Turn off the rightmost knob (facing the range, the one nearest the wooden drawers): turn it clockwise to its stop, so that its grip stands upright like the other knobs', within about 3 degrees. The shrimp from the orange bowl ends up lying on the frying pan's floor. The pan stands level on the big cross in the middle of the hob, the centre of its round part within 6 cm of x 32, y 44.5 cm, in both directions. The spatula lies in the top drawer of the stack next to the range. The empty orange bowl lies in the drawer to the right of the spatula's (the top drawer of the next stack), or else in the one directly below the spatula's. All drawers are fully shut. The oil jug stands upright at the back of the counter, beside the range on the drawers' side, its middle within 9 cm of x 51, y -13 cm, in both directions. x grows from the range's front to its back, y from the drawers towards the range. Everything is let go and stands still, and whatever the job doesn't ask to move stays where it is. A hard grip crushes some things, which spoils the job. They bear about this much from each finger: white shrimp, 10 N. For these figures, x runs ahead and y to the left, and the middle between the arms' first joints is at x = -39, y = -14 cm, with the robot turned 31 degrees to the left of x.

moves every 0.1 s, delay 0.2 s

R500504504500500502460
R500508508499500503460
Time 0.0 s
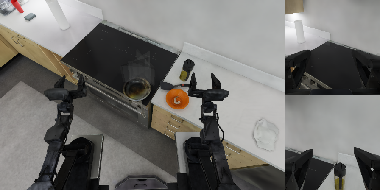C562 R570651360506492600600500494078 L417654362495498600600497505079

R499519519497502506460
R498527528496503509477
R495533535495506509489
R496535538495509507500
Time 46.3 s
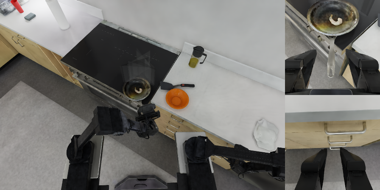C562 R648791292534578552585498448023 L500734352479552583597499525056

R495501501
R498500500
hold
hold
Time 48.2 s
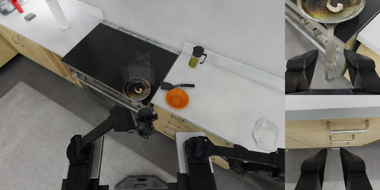C562 R647791292533579552585499447023 L499756357481553583598501522048

L498505504
L498503503
L499502502
hold
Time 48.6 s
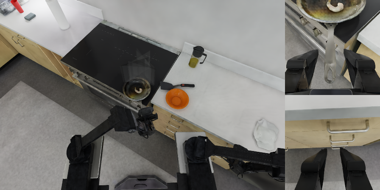C562 R647791292533579552585499447023 L499757358480553583597500523048

hold
hold
hold
L499500500500500500460
L499500500500501500460
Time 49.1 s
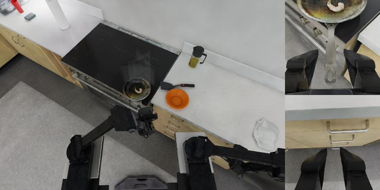C562 R647791292533579552585499447023 L499757358480553583597500523048

L499500500500501500466
L499500499500500500482
L499500500500500500482
L499500500500500500482
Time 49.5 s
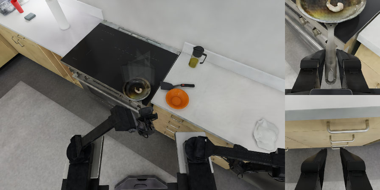C562 R647791292533579552585499447023 L499757358481553583597500523020

L495500506
L492500513500501500490
L487499529500502500490
L481499541500503500490
L477499547
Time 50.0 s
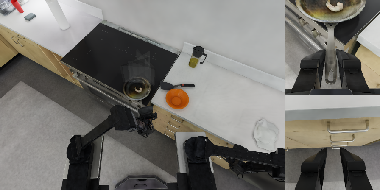C562 R647791292533579552585499447023 L498757361483552583598500520020

L475498549500502500490
L476497548500503500490
L477497548500503500490
L479496547500503500490
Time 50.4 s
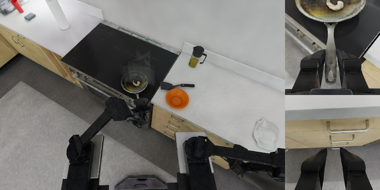C562 R647791292533579552585499447023 L491758378486553584599500516020

L479496548500503499490
L480496550501504499490
L480495551501504499490
L480496551501503500490
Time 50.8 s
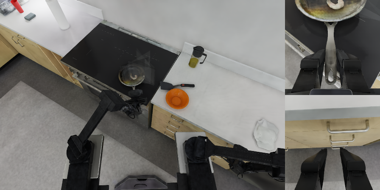C562 R647791292533579552585499447023 L483758393490553584599500512020

L481497550501503500490
L480498550501504500490
L480498550501504500490
L479497551501504500490
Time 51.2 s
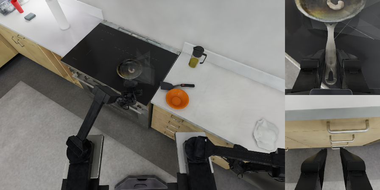C562 R647791292533579552585499447023 L476758409494553584600500507020

L479497551501503500490
L479496552501503500490
L478497551501503500490
L478496551502504500490
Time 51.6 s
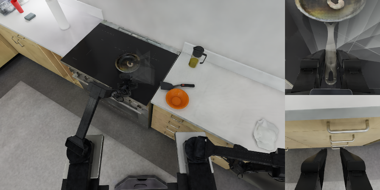C562 R647791292533579552585499447023 L470758425498554584600499503020

L478496551502504500490
L477495552501504500490
L477495552501503500490
L477493552502503500490
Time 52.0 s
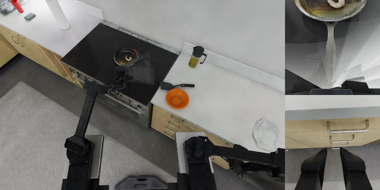C562 R647791292533579552585499447023 L463759441503554584600500497020

L477493552502503500490
L480492543
L485492533502501498490
L491491521502500497490
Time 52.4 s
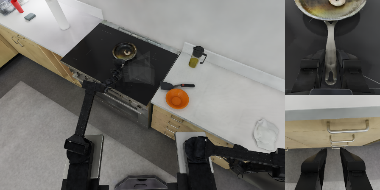C562 R647791292533579552585499447023 L456759456506554584600502492020

L494491513
L497491508
L498489507
L498490507502499499530
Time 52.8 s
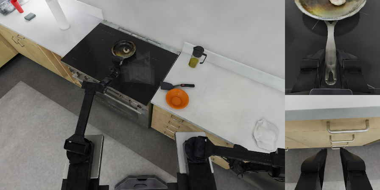C562 R647791292533579552585499447023 L455760459507554584600500491020

L497491507502499500530
L498491506502499500524
L500493504501500500506
L503494503
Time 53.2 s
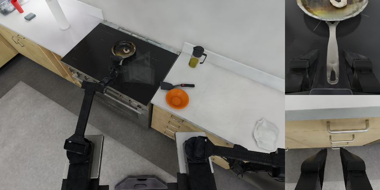C562 R647791292533579552585499447023 L453759461506553584600499493047

L504496501
L502498500
L502498500
L502498500
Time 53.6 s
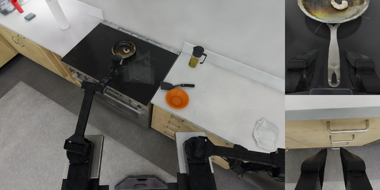C562 R647791292533579552585499447023 L453758461506553585600500492048

L502498500
L502498501
L502497501
L502497501
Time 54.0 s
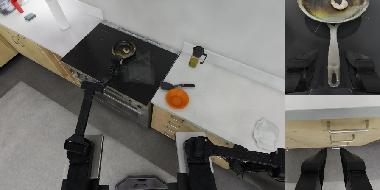C562 R647791292533579552585499447023 L453758461507553584600500493048

L501498501
L501498501
L501498501
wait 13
L500497495
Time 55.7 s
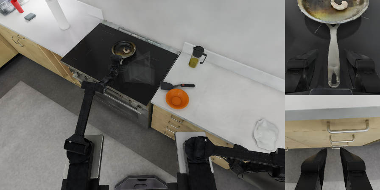C562 R647791292533579552585499447023 L453758461507553585600500492048

L499492491498500500500
L498482478495500501500
L497471468494501502500
L500469457493501502511
L504471450492502503511
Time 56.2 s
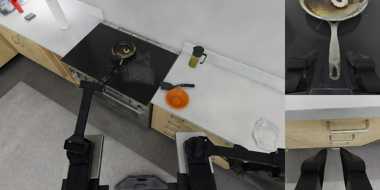C562 R647791292533579552585499447023 L452753455506557582600500492048

L509482441494503505507
L514490435496504506500
L518500429497507507500
L521504425497510508500
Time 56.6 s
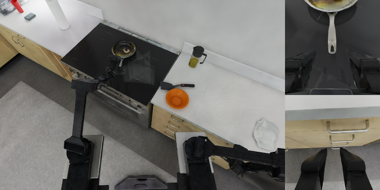C562 R647791292533579552585499447023 L454745438505562578599504490058

L522505423498513506500
L521506421498514504500
L520507420498515501500
L520507420498516499500
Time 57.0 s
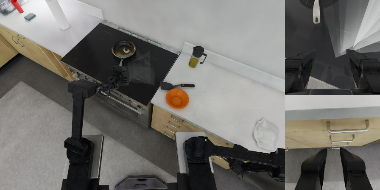C562 R647791292533579552585499447023 L462744413511564576597510478058

L522517422495517496500
L523526423493518493500
L522545435487515492500
L522560446483512493500
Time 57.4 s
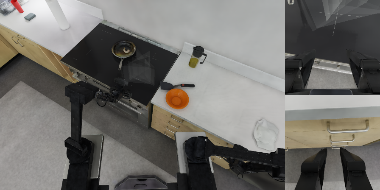C562 R647791292533579552585499447023 L471746389529564571592503460058

L517578460480508495500
L517585471481506495500
L514581480484505495500
L511577483486504495500
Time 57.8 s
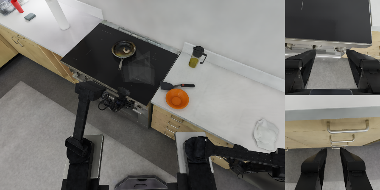C562 R647791292533579552585499447023 L480767378543571556586486451058

L506559486489502497500
L500543488492501498500
L496527489494500500500
L492518490495499500500
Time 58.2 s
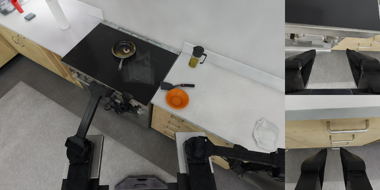C562 R647791292533579552585499447023 L486785376550574546583476449058

L491513489496498501500
L490513489496498501500
L491512489496499501500
L491511489496499501500
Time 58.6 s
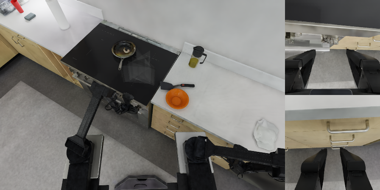C562 R647791292533579552585499447023 L486786376550574545582475449058

L493509491497499501500
L495506494
L496504495
L497503496
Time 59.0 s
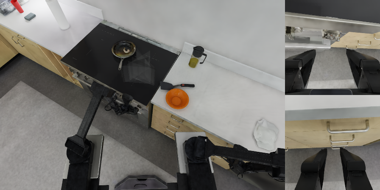C562 R647791292533579552585499447023 L485789375550575544583474450058

L498501497
L499501498
hold
hold
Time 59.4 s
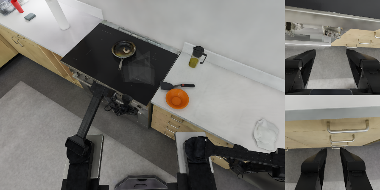C562 R647791292533579552585499447023 L484789374549575543583474451058

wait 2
L505503505501500502500
L509507509502500503500
L517512516504501505500
L524515519505502506500
L525517516504502505500
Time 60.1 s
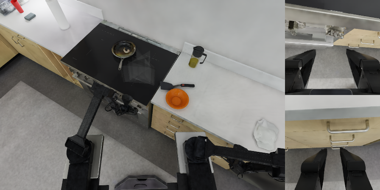C562 R647791292533579552585499447023 L484792376546577545585477452058

L522516514502501502500
L516515511
L513514509
L511508507
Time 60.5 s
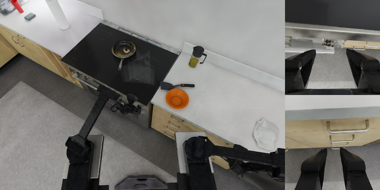C562 R647791292533579552585499447023 L490799380542578546586482452058

L510502505
L510498504
L510496504
L508497503
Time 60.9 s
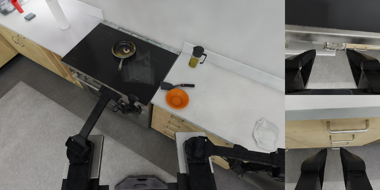C562 R647791292533579552585499447023 L490801381542578546586482452058

L507497502
L504498502
L502499501
L501498501
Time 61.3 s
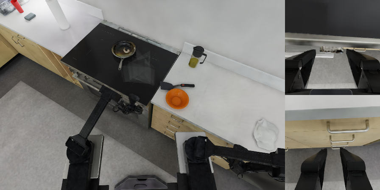C562 R647791292533579552585499447023 L492801381543577546585482451058

hold
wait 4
L501499501501500500460
L501499500501501500460
L501499500501501500460
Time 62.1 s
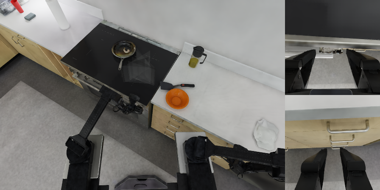C562 R647791292533579552585499447023 L492801382543577547585482451046

L499500500500500500460
L498500501500500500460
L499500501500500500460
L499500501501500502490
